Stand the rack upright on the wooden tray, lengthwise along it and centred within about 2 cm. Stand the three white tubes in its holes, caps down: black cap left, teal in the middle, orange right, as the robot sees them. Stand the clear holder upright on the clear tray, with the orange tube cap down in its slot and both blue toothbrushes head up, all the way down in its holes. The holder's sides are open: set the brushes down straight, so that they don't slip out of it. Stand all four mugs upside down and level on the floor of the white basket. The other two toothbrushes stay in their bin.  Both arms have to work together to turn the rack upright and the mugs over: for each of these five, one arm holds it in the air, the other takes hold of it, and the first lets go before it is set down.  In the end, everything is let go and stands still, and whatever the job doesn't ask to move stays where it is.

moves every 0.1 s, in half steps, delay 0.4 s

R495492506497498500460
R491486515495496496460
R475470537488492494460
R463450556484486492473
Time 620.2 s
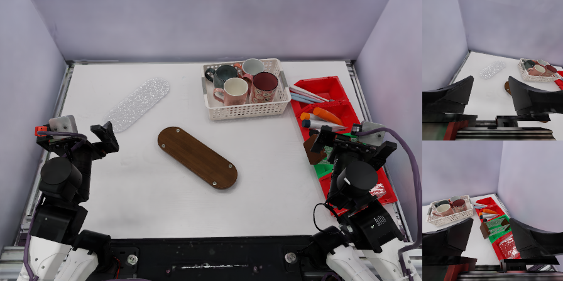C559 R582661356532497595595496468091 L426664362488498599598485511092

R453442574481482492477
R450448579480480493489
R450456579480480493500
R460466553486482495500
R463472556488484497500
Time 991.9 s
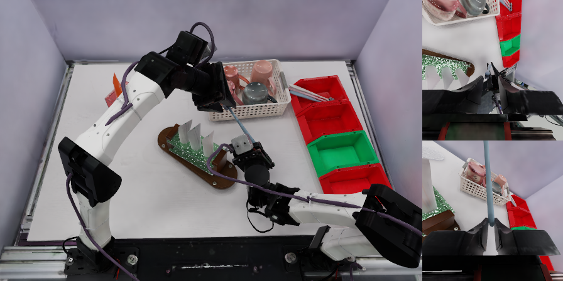C559 R531700369493510599585449512012 L513669378562572531577437491040

L503498498
L500494500
L500494500
L499496498
hold
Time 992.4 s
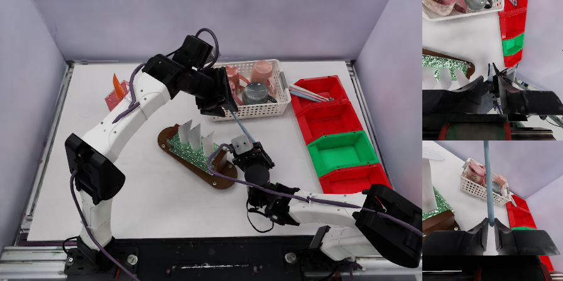C559 R531700369493510599585449512012 L515673378561574527578438492040

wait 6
L500496500
L500496500
L500496500
L500496500
L498496501
L500496500500500500460
L498496501500500500460
L498496501500500500472
L500494500500500500488
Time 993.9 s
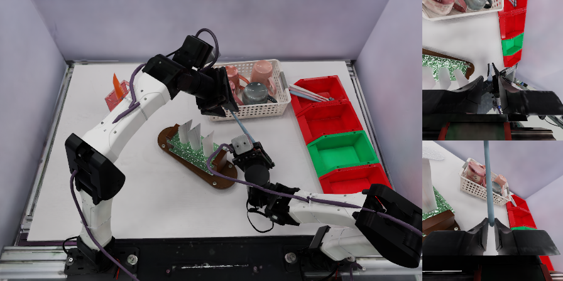C559 R531700369493510599585449512012 L515673378562574527578438493040

L500496500500500500488
L500496500500500500488
L500496500
hold
hold
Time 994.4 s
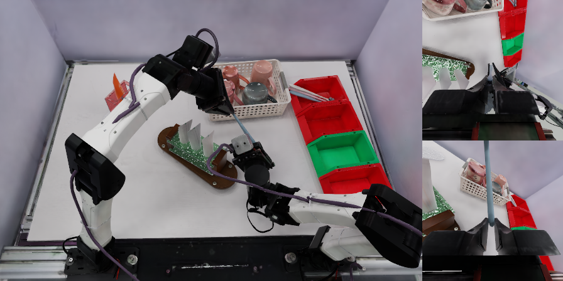C559 R531700369492510599585449512012 L515673378561574527578438493012

hold
R503502500
R503504500
R503504500
hold
R503502500
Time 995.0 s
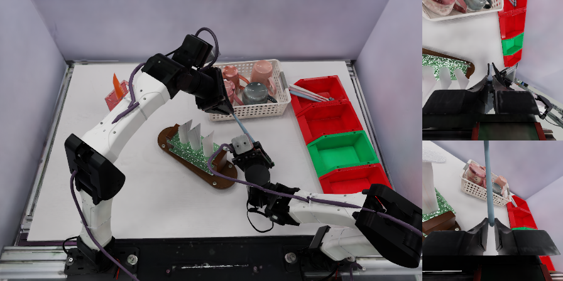C559 R531700369492510599585449512012 L515673378561574527578438492012

R503504500
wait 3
R502502499499500498514
R502502499499500498512
R502502499500500500511
R497494500
R496490501502498506500
R496490501502498506500
R496492501502498506500
R496492501
R496492501
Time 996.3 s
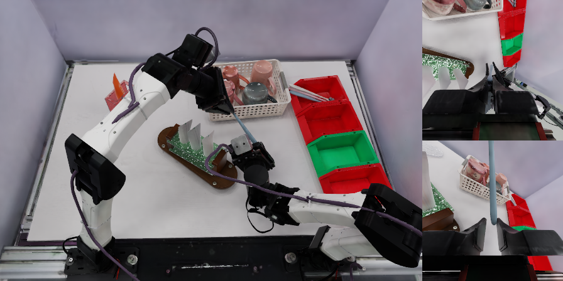C559 R532701369493512599584447512024 L515672378562574528578437494011

R496492501
R493492500
R494494499
R496494501
R496496501
L500504500
L500504500
L499504498
L499504498
L499504498
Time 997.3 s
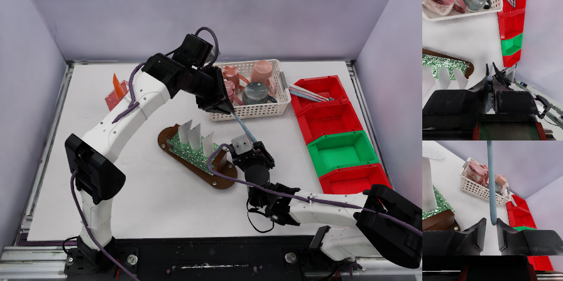C559 R531700369492511599585449512024 L515672378562574528578437493011

hold
hold
hold
hold
hold
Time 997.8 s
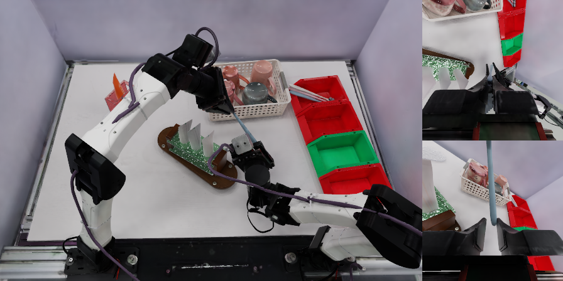C559 R531700369492511599585449513024 L515672378562574528578438493011

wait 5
L498500501
hold
R503500500
hold
hold
R503498490 L486494508504498502490
R503498480 L472490516507498502490
R504496466 L448482527515496506490
R508496451 L425474537522494509490
R511500446 L412468543526492510490
R515506458496506498500 L402458540530492512490
R516510472495508496500 L401448536533494513490
R517514482493510498500 L397448534534494514490
R512512486495508496500 L417458523528494514490
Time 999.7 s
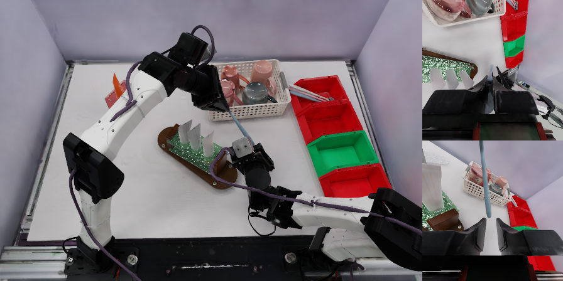C559 R530698366490509599586451513024 L510673381560574530579440491011

R504506502492508506500 L416464522525492516490
R498498517491508515500 L413464521526492518490
R492494529490510520500 L401464526527492519490
R491496527491508517500 L412468520523492517490
R489504531486506518500 L413468524525492519490
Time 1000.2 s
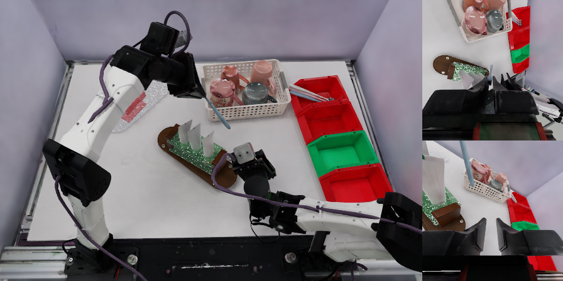C559 R531699362492512599587452512024 L495668389554572543583446485011

R487506535484506522500 L415472527526492520490
R486504544482508526500 L404478536527490522490
R487506533486506521500 L419478532522490519490
R488508530486506521500 L421474538525490519490
R490510530484506522500 L423472544527492519490
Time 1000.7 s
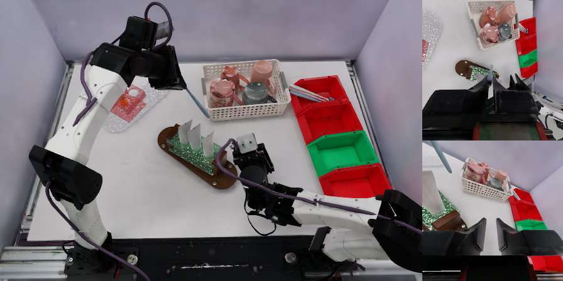C559 R530699367497516599593463509024 L480665394546571553588456482011

R491506537484510525500 L412472553530490522490
R493504530486508521500 L421474548527490519490
R495506529484508522500 L419476545527490522490
R498510530484508522500 L417478543525490523490
R498508537482512526500 L405478548525488526490
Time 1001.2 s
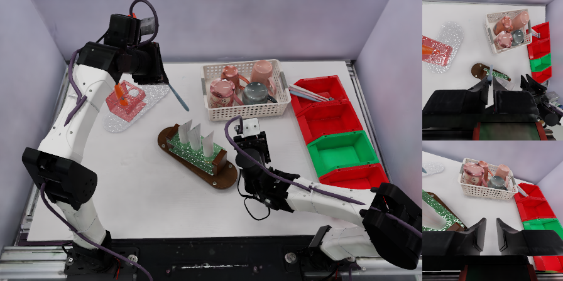C559 R529699375501523597597477504024 L467666400537570561593467482011

R499508528486510521500 L418474541524488522490
R499508528485510524500 L415480540523488523490
R503508530484512528500 L413488541518488524490
R504506535484514528500 L414490539517488525490
R510506543482518532500 L413502541513486523490
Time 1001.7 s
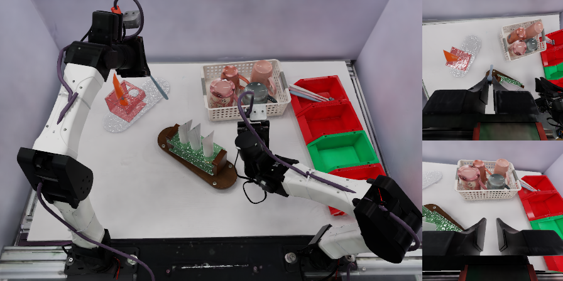C559 R529700381505530595599490498024 L454666407526568568596479484011

R511510544480520536500 L420520544506484521490
R518514547478524540500 L433532541501486517490
R522514549477528543500 L444540538498486514490
R523514543476528544500 L459526529500488510490
R523514540477528545500 L472506519503492508490
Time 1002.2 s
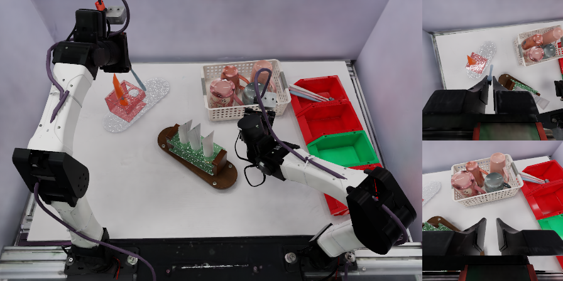C559 R531700389509539591599508486024 L440666413515565574599492488011

R528514536477530545500 L478496514505492506490
R531514534479530544500 L480496513505494506490
R532512531477532543500 L480496513505494504490
R533512530477532543500 L481496512505494504490
R534510527479534544500 L483498511505494504490
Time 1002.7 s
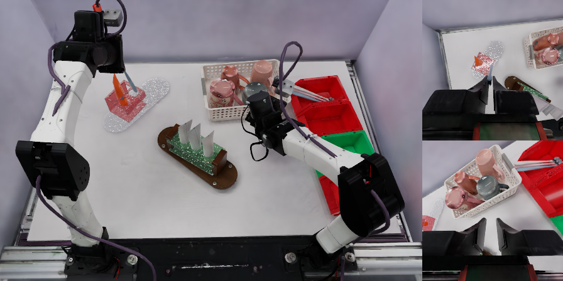C559 R537701401515552584589531465024 L435672417509568573600496491011

R537512525480534543500 L489500509502496503490
R539512521479536541500 L495502504
R539510521479536541500 L498504501
R540506520480536540500
R543506517482538542500
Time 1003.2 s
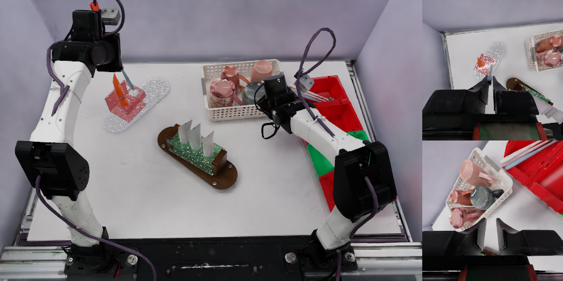C559 R545702409517563576571545446024 L433671418507567574600498493011

R544508514480538540500
R545508513480538540500
R544506511480538540500
R546506507480540540500
R546504520482540539500
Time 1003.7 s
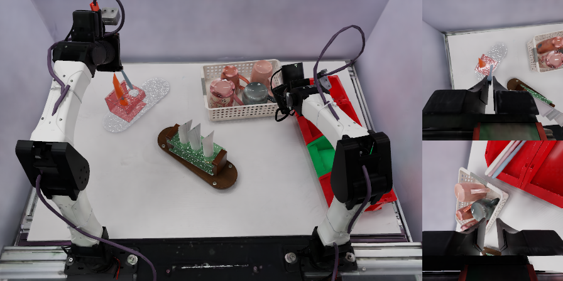C559 R555703416518573566543554428024 L432672418506567574600499494011

R546502533482540539500
R539506548484536535500
R532510548483530531500
R523512540484524525500
R514510522485518519500
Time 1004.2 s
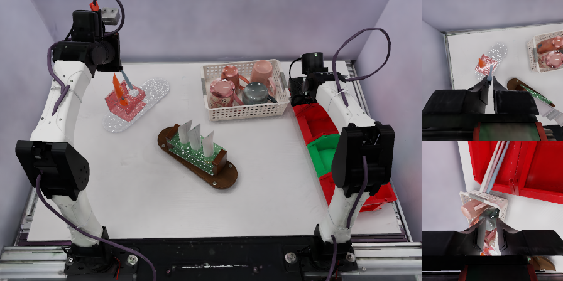C559 R567702424515582555506555417024 L432672418506567574600499494011

R510514510485514517500
R507518502485510514500 L499500498
R508520504486510511500
R507522502487508510500
R510518500489508509500
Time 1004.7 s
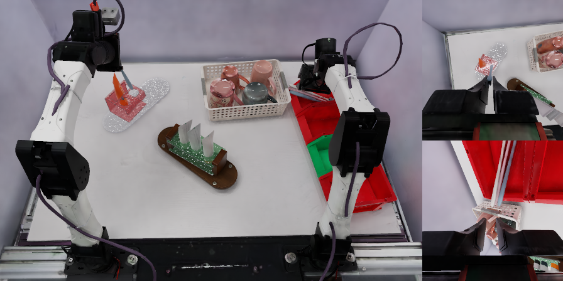C559 R575703435513586550486551415024 L432672418506567574600499494011

R508512497490506507500
R504512495489504506500
R502514493491502505500
R500520490488500504500
R500516487490500503500
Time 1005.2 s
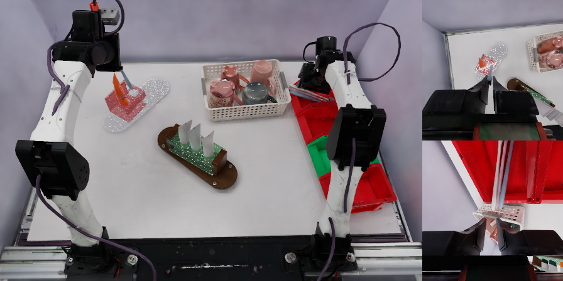C559 R576706438510588546478547414024 L432672418506567574600499494011

R499512488491500502500
R499506488492500503500
R499502488494500502500
R499502488494500502500
R499502488494500502500
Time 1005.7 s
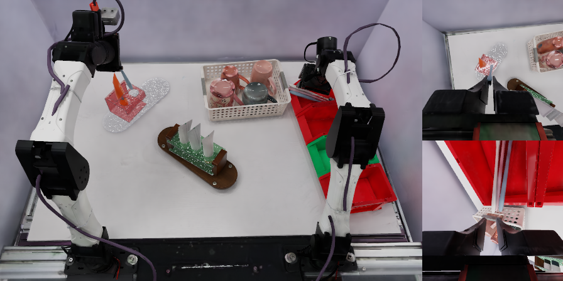C559 R577709439510589544476545414024 L432672418506567574600499494011

R498502491
R498500494
hold
R500504497
R500504500
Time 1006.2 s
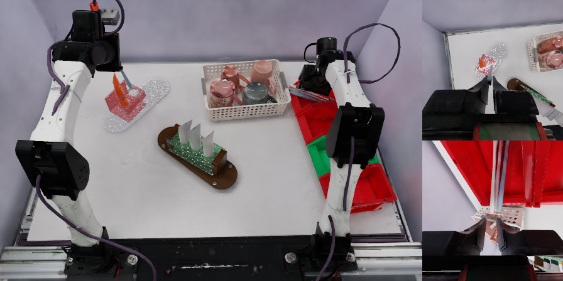C559 R576709438509590542476543413024 L432672418506567574600499494011

hold
hold
hold
hold
hold
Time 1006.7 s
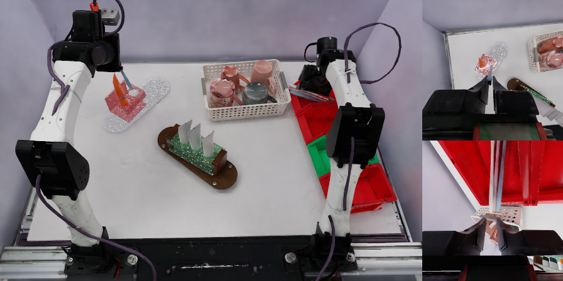C559 R576709437509591541476542412024 L432672418506567574600499494011

R500498503 L500500500
R498500501 L500504500
R495508504500500500500 L501512502
R492514503 L501518504503500500490
R491522505497500500500 L501522512
R489528506496500501500 L502518516508502501490
R492536506494500499500 L504518522506502501490
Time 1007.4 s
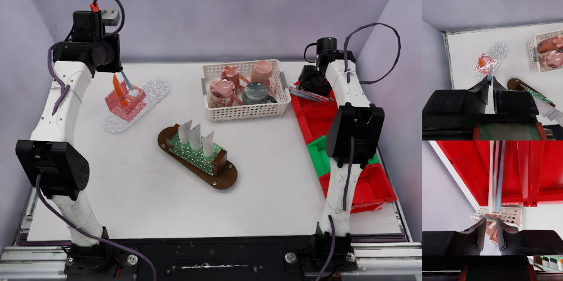C559 R576709437509591541476542412024 L432673418506568573600499494011

R489538506493500500500 L502524526501502502490
R490538503493498500500 L506528534497500502490
R488536501493498500500 L506544541491500502490
R489536496492498499500 L512550541488500504490
R488534494492498499500 L516544533486500505490
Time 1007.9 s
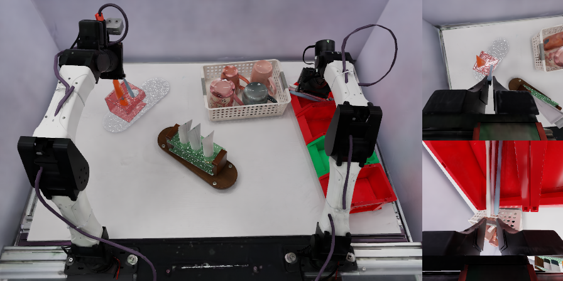C559 R576714437509592538475539411024 L432680418505570572600499494011

R488524494494498499500 L515524519491500505490
R488518494 L518516514493500508490
R487514493494498499500 L522516509493502508490
R487516493 L525518509493502508490
R487516493 L520516510495502506490
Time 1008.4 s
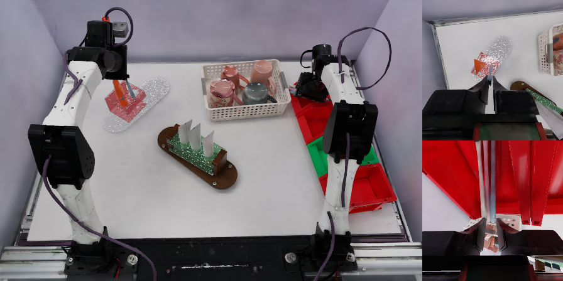C559 R576721438508594534474535410024 L432690424503575566600500495011

R485518491494498499500 L516518508495500506490
R485518491494496499500 L516514508495500506490
R484520489494496499500 L517512509496500508490
R484520489494496499500 L519510508495502506490
R484520489494496499500 L518512507496502505490
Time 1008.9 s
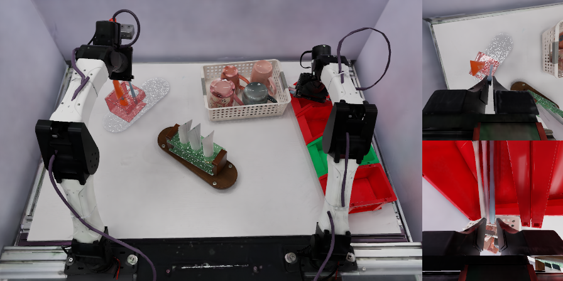C559 R576721438508594533474534410024 L434693424501578563600503494011

R483522488494496499500 L515510506496502505490
R483522488494496499500 L512506506
R486522488494496499500 L512506506
R487520490494498499500 L512504506
R489518489494498499500 L512502506
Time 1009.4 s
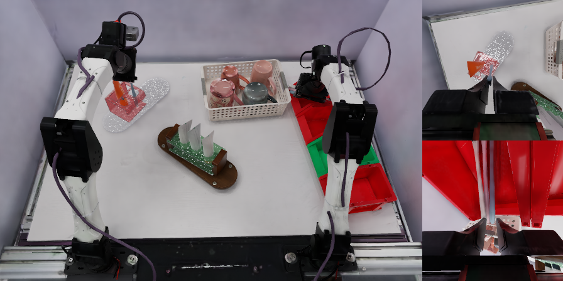C559 R576721438508594533474534410024 L435695425499579562600506494011

R489518489494498499500 L512500506
R489518489494498499500 L513500507
R489518489494498499500 L512502506
R489518489494498499500 L507502502
R489518489494498499500
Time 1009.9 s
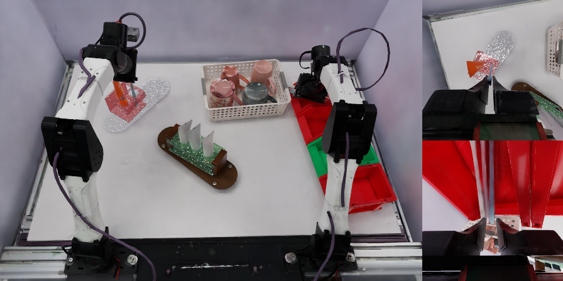C559 R576721438508594533474534410024 L435695425498579561600507494011

R490516487494498499500
R490516487494498499500
R494510492
R504498502
R504496502
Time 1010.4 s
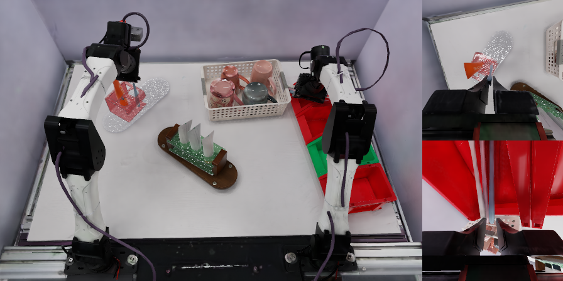C559 R575722437508594533474534409024 L437696425498579561599508493011

R504496502
R503496500500500500477 L500500500500498500532
R503496500500500500477 L500500500500498500532
R503496500500500500485 L500500500500500500529
R503496500500500500489
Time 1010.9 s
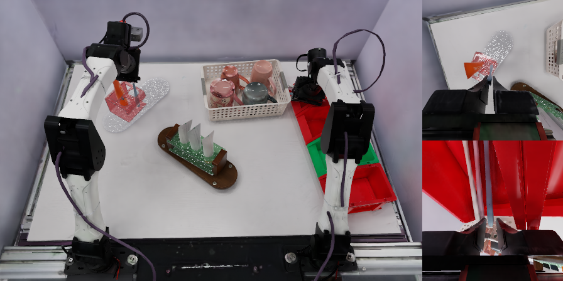C559 R574724436508595531475532409024 L437696425498579561599508493011

R501496502500500500489
R501496502500500500489
R502496503
R502496503
R501496502
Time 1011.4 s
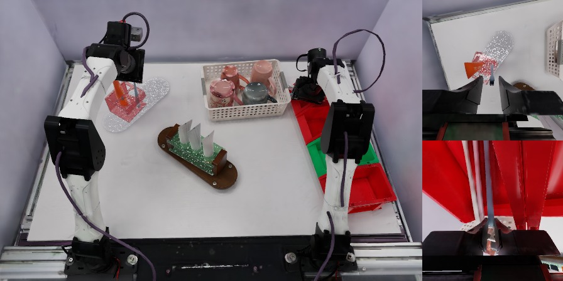C559 R574724436508595531475532409012 L436696425498579561599508493042

R502494503 L501498502
R502494503 L500496500
R504488502 L502484499503500498500
R505482504504500502490 L500478497504500499500
R507470502506500508490 L502458493509500498500
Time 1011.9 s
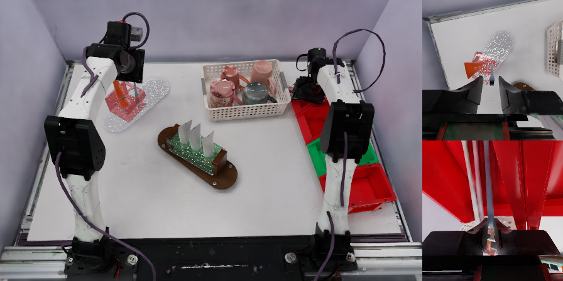C559 R574724436508595530475531408012 L436696425498579561599508493042

R507460502507500515490 L501436489513500497500
R506444501509498521490 L511408481515500493500
R504430502510498525490 L519382475520502490500
R493426500511496524490 L540370464517504482500
R480422500511492521490 L559376452512504476500
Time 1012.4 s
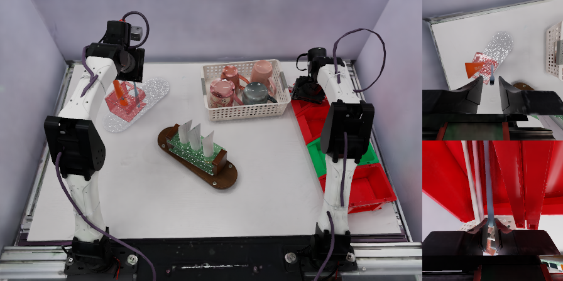C559 R574724436507595530475531408012 L436695425498579561599508493042

R474430500512492516490 L563404451506506475500
R467426500514492512490 L572436442496506472500
R464426500516492508490 L576456431490506470500
R460420500516490505490 L582458427486508465500
R463424501515492503490 L565456440492506470500
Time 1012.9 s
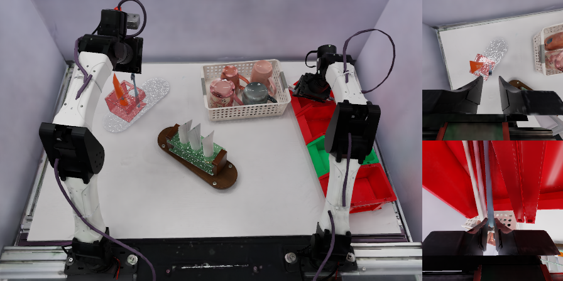C559 R574718436495595531472528408012 L442679423503574567600503492042

R466422498517492502490 L565454437492506470500
R468416494518492504490 L566454432491504469500
R462404494520492503490 L579456422489506466500
R461408492520490503490 L570460431491506469500
R466410486520492503490 L570464426487506470500
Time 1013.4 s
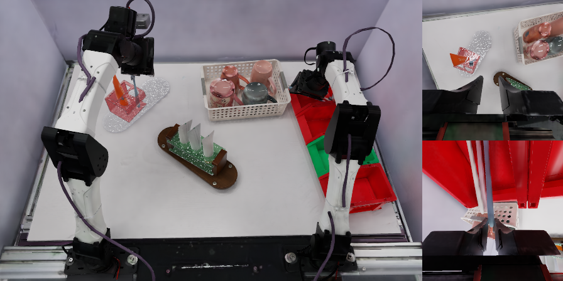C559 R571715436492594532473529408012 L453677415516579560599489489042

R481414482517494502490 L566470422483504468500
R490412477518496501490 L573476414477504467500
R491422482516496501490 L561478422481504472500
R487428477516494498490 L562472417480504470500
R485434477516490495490 L560470414478504471500
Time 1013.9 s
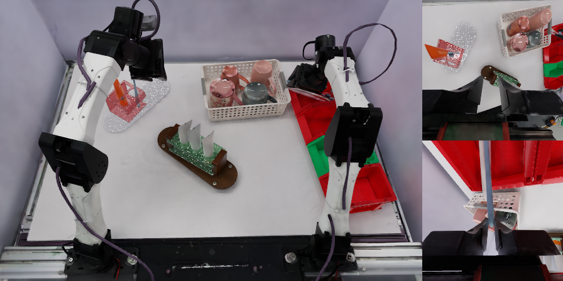C559 R567705435490592538476535409012 L464672406528579555596475487042

R482436473516488495490 L565470404474506470500
R481440479516490495490 L553472419479506473500
R480442480518486491490 L551472413476504473500
R477452480517482487490 L548472408474504472500
R474456480518478484490 L555468397470504470500
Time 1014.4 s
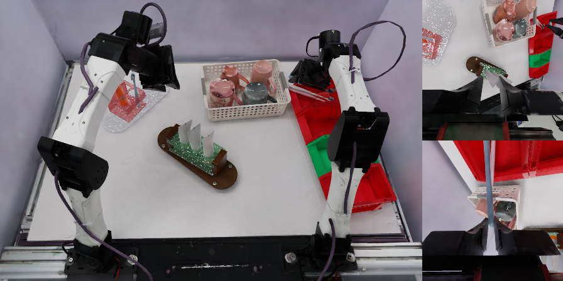C559 R566696431490590543479540411012 L476670394541580544591460489042

R480458487519482485490 L547470413475504477500
R480460487521480481490 L545468410472504476500
R479464486523476477490 L540468408470504478500
R476466485523474475490 L540468404469504476500
R471464482525468470490 L539464397469506476500
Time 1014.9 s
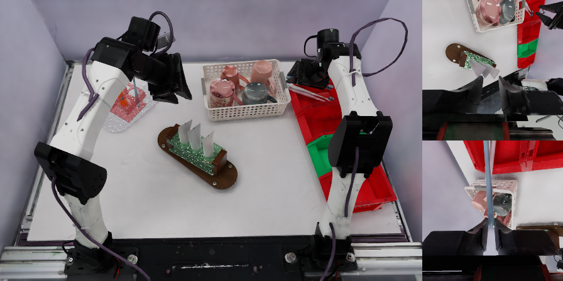C559 R561692427490589545489544411012 L485666381552579533585447492042

R470462480527464466490 L535464398469504476500
R472464476529460462490 L527468416473504481500
R472464476530458460490 L518476435478502484500
R475464477531458458490 L511482456484502489500
R477464477531458458490 L506486465488502491500
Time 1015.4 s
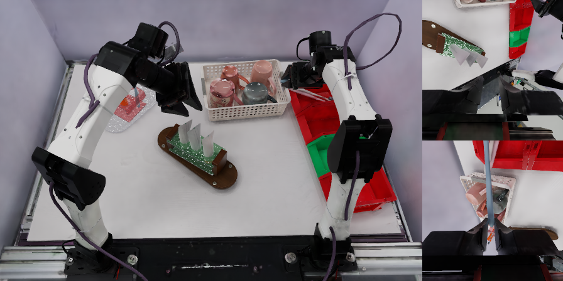C559 R556691422493588548510548413012 L492663369560577520579439499042

R480466475530458457490 L504486469492502493500
R482466476530458457490 L502488470492502493500
R485466477531460456490 L504488472494502495500
R486468475531460456490 L502488473494502495500
R488470474531460456490 L502488476496502495500
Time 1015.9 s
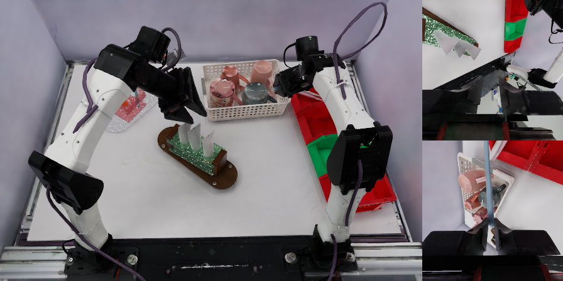C559 R549691414497584553542550424012 L494661364563576515577436504042

R490468477531460456490 L499490483
R491468479533462457490 L500496490
R493468478531462456490
R495468476531464456490 L502506503
R496466478531464456490 L501506504
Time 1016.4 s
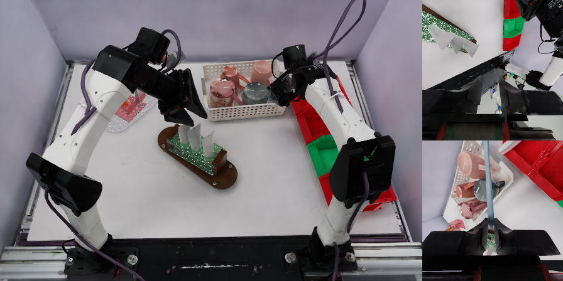C559 R544691406501580560571542444012 L494659361565575513575434504042

R499468478531464456490 L501504504
R501470479531466456490 L501504504
R503470478531466456490 L501504504
R503470478531466456490 L501504504
R502468476531468456490 L501504504
